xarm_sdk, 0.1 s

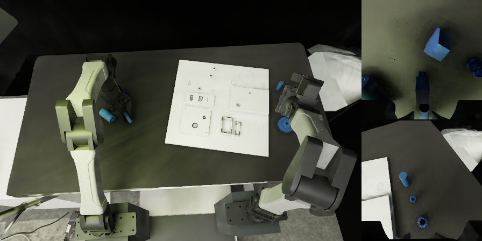R 344 -423 49, 60 -30 -74, -45 -89 0, 39. L 386 178 17, -21 -12 -97, 49 -87 0, 27. Camera -20 -8 877, 40 -2 -92, -9 -100 -1
right.set_servo_cartesian([343.6, -422.9, 48.7, -179.9, -42.4, -27.0])
right.set_gripper_position(450)
left.set_servo_cartesian([385.5, 177.7, 16.6, 179.9, 14.0, 29.4])
left.set_gripper_position(310)

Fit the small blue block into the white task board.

right.set_servo_cartesian([346.9, -424.9, 43.3, -179.9, -42.2, -26.9])
right.set_gripper_position(452)
left.set_servo_cartesian([391.1, 177.7, 70.7, 177.1, 9.9, 28.5])
left.set_gripper_position(317)
